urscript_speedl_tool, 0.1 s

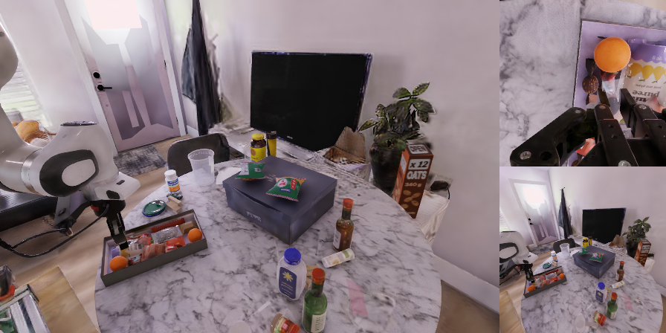R -386 489 502, -2 100 -3, -52 2 86, 18. Camera 588, -3 47 88, 100 6 0

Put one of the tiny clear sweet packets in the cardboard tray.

speedl(in_tool([-0.007, 0.007, 0.074, 0.00, 0.00, 0.00]), a=5)
rq_move(255)
